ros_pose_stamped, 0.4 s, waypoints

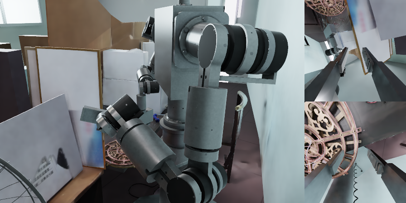R 144 -307 58, -1 0 -100, -79 -62 1, 45. L 334 42 359, 8 -96 -27, 95 0 30, 26. Base. Camera 281 876 704, -15 -93 -34, -99 16 0
right_pose: {position: {x: 0.1444, y: -0.3072, z: 0.0581}, orientation: {x: 0.900, y: -0.436, z: -0.003, w: 0.002}}
right_gripper: {position: 0.0453}
left_pose: {position: {x: 0.3337, y: 0.0420, z: 0.3592}, orientation: {x: 0.623, y: 0.494, z: -0.334, w: 0.506}}
left_gripper: {position: 0.0262}
base: {forward: 0.0000, left: 0.0000, turn_left: 0.000}

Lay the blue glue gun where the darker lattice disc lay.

right_pose: {position: {x: 0.1470, y: -0.3105, z: 0.0677}, orientation: {x: 0.898, y: -0.441, z: -0.001, w: 0.002}}
right_gripper: {position: 0.0465}
left_gripper: {position: 0.0254}
